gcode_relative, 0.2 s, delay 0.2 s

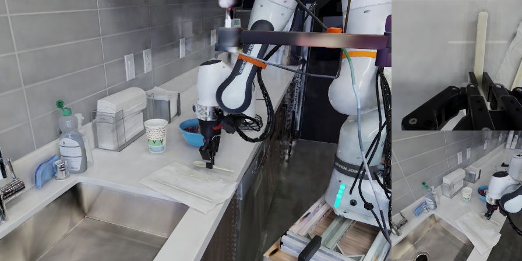R 419 123 25, -1 -1 -100, -31 95 0, 14. Camera -224 912 555, 62 -69 -37, -75 -67 -1

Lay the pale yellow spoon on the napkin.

G91 G1 X0.1 Y0.2 Z0.9 A-0.2 B0.0 C-0.1 S0.0
